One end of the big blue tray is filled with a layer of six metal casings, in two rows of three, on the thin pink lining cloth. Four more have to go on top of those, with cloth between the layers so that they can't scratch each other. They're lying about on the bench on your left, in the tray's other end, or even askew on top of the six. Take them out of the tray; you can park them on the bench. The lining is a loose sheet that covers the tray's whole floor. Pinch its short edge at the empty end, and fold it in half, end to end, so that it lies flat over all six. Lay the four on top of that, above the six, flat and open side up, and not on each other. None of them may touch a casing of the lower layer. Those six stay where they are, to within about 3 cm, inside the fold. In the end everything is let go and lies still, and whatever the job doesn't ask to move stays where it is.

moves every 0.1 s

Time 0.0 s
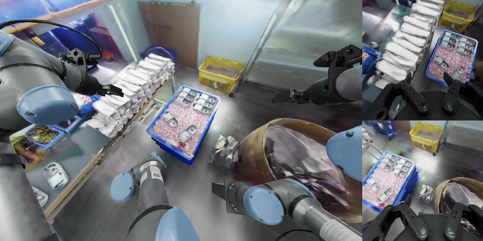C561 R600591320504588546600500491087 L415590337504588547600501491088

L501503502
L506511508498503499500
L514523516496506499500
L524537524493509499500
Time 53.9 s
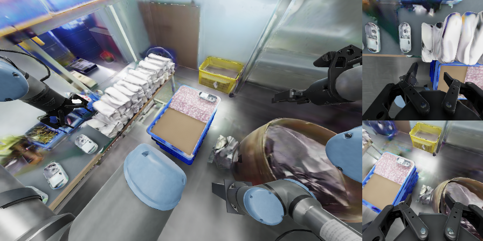C561 R600592320504588547600500491087 L380600306500600500545500589088

L506507467
L504505480
L502502492
L501501498
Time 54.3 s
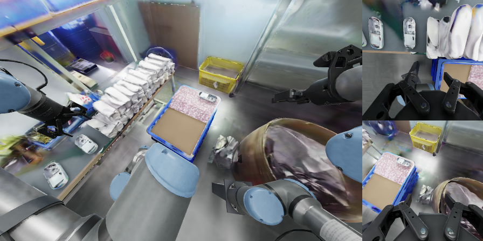C561 R600592320504588547600500491087 L381601299499600500544500590088

hold
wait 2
L494505502
L476519505
L453538509
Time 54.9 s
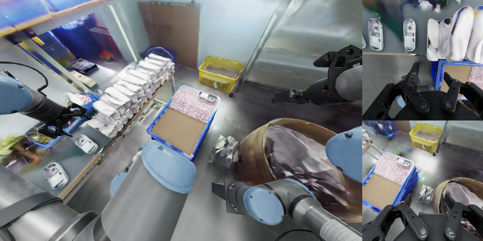C561 R600592320504588547600500491087 L376605300499600500544500590088

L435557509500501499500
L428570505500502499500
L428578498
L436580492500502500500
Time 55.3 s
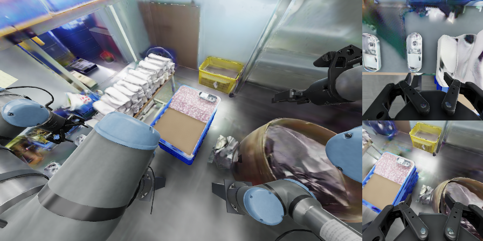C561 R600592320504588547600500491087 L351630301500600500546500589088

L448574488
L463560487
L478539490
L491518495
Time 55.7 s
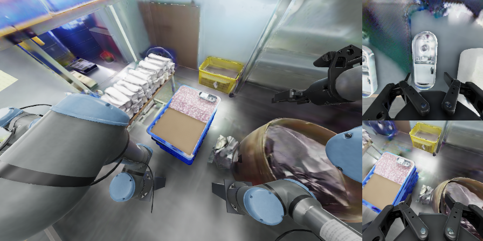C561 R600592320504588547600500491087 L338650297500600500547500588088

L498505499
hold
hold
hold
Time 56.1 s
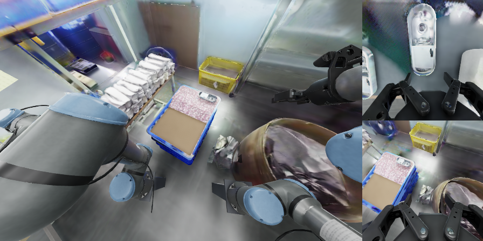C561 R600592320504588547600500491087 L338651297500600500547500588088

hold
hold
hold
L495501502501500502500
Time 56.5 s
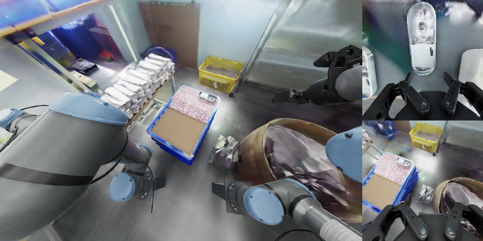C561 R600592320504588547600500491087 L337651297500600500547500588088

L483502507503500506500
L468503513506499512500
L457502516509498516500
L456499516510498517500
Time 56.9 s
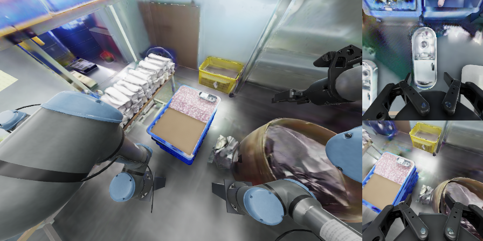C561 R600592320504588547600500491087 L325652301484598508546500589088

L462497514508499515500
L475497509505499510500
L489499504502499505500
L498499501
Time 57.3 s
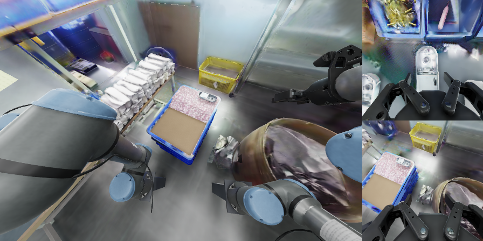C561 R600592320504588547600500491087 L317651304472595514545500589088

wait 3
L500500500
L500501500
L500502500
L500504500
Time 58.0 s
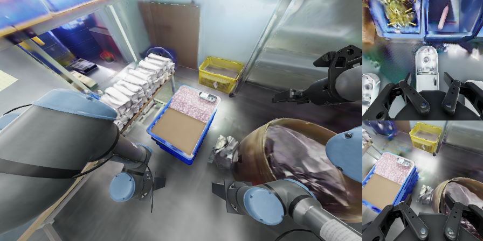C561 R600592320504588547600500491087 L317651304472595514545500589088

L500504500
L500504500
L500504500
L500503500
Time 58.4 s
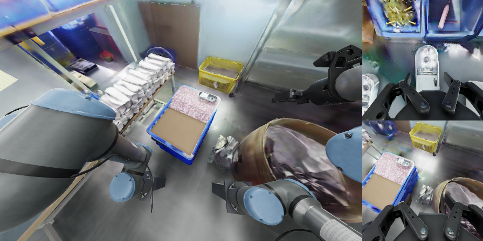C561 R600592320504588547600500491087 L317652304472595514545500589088

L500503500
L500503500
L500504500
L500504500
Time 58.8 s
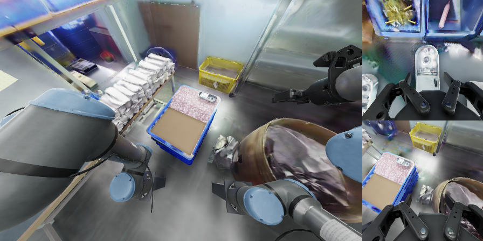C561 R600592320504588547600500491087 L317653304472595514545500589088

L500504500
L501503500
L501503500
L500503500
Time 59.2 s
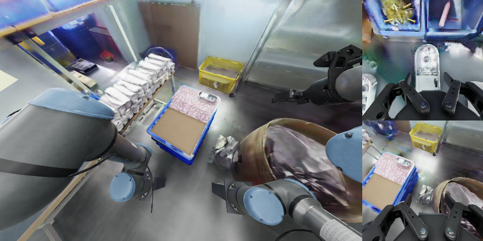C561 R600592320504588547600500491087 L317654304472595514545500589088

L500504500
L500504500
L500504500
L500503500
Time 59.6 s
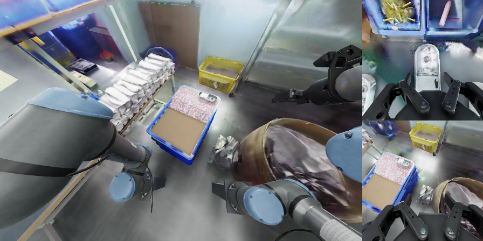C561 R600592320504588547600500491087 L317655304472595514545500589088

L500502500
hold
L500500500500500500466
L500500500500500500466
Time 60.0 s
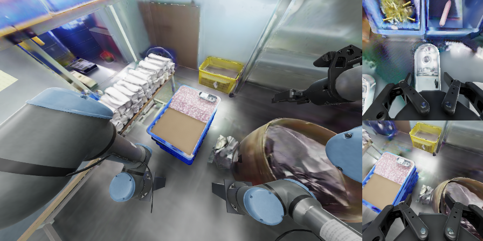C561 R600592320504588547600500491087 L317655304472595514545500589081

L500500500500500500467
L500500500500500500482
L500500500500500500489
L500500500500500500489
L500488500500500500489
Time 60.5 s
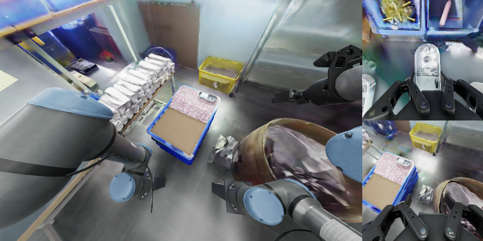C561 R600592320504588547600500491087 L317655304472595514545500589066

L500477500
L512462500
L525457499
L540457499
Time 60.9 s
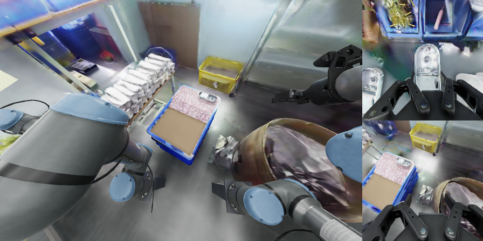C561 R600592320504588547600500491087 L323642304473595513545500589066

L546461499
L551465500
L552466499
L552466500
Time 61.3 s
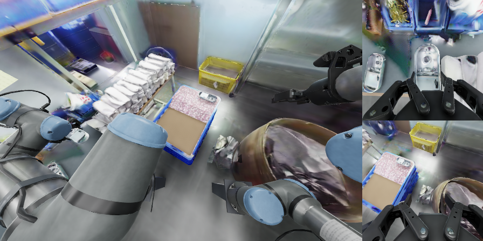C561 R600592320504588547600500491087 L342629304472595514545500589066

L552465500
L551463504
L551464507
L550464512
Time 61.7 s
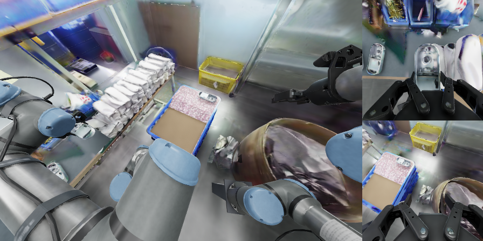C561 R600592320504588547600500491087 L361616306472595513545500589066

L549464514
L548464518
L547464520
L547465523
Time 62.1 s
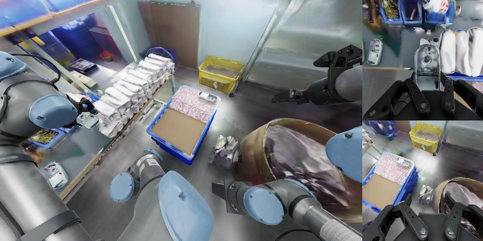C561 R600592320504588547600500491087 L379603313472595514545500589066

L546465524
L546466524500501500490
L546465524
L545467523
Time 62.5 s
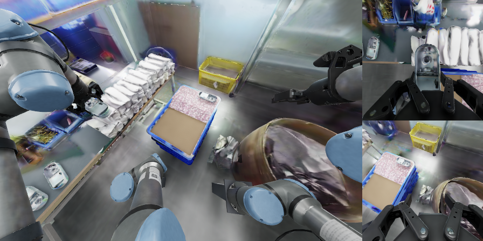C561 R600592320504588547600500491087 L396591322472595514546500589066

L544467523
L535474518
L528479515
L514489507
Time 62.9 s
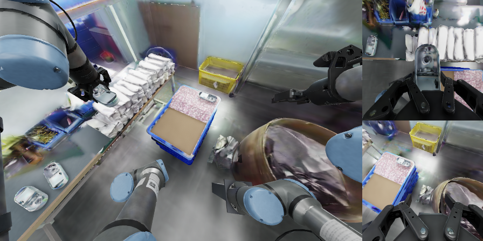C561 R600592320504588547600500491087 L408582329472595514546500589066

L506495503
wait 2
L501500504
L504502516
L510507534500500499490
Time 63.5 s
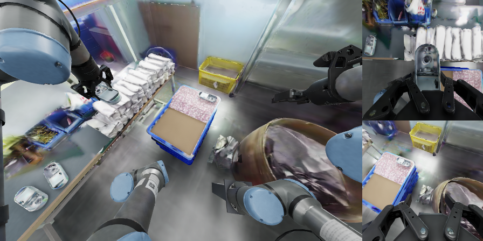C561 R600592320504588547600500491087 L410582333473595514545500589066

L519513553
L530521568500501498490
L544529580
L560541587499501498490
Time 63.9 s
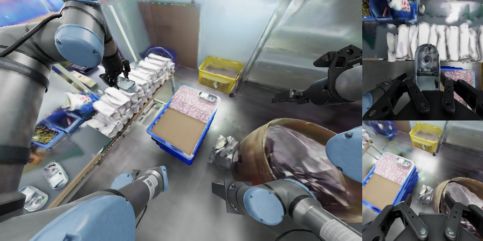C561 R600592320504588547600500491087 L422591359475596514546500589066

L578553590
L595566587
L611578578
L575553545
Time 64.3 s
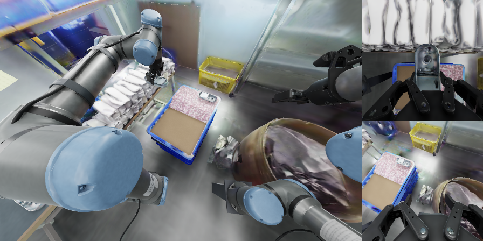C561 R600592320504588547600500491087 L456615389476596513547500588066

L582560536500501500490
L598573531
L587565525
L584565512500501501490
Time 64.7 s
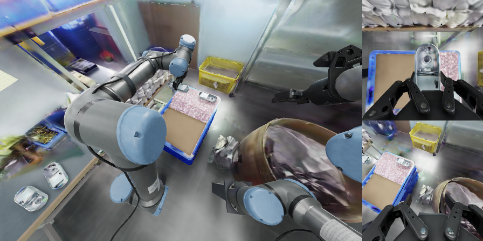C561 R600592320504588547600500491087 L486638400475596513547500588066

L593575504
L582566502
L570561494501501501490
L571563488
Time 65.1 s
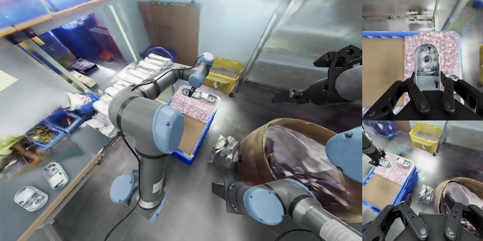C561 R600592320504588547600500491087 L515662400474596514549500587066

L587578480501501502490
L562559482
L538536487
L516516494
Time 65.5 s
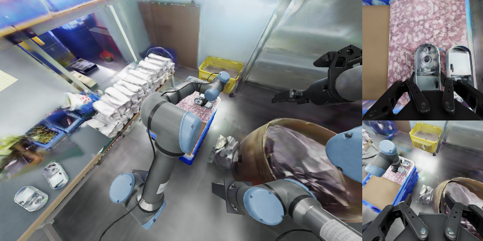C561 R600592320504588547600500491087 L537682394473595514549501587066

L504503499
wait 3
L500504501
L500508501
L500507500501500500514
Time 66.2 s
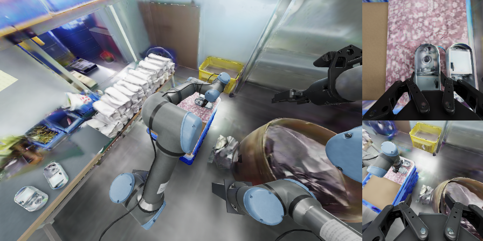C561 R600592320504588547600500491087 L537684394473595515549500587067

L500504499500500500513
L499503498500500500512
L500500499500500500505
L500491500
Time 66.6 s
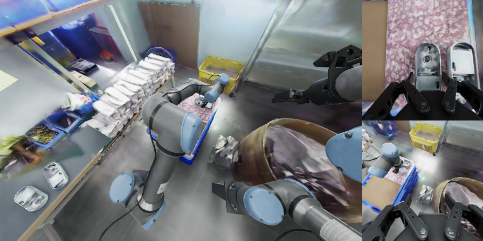C561 R600592320504588547600500491087 L537685394473595515549500587079

L500480500
L499470500498501498510
L497468500497502496510
L493474500494503491509
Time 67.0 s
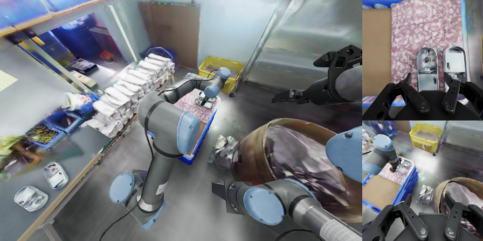C561 R600592320504588547600500491087 L536675394477596513550501586088

L490482499492504487500
L488489498491505486500
L488490498491505486500
L491492498493504489500
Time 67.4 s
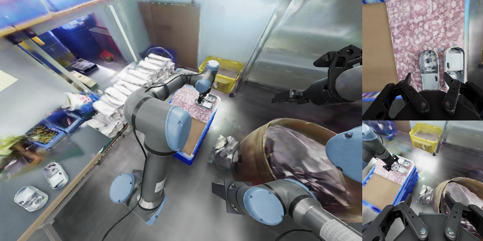C561 R600592320504588547600500491087 L532671393494600503555501583088

L492494498495503491500
L496497498498501496500
L498498499
hold
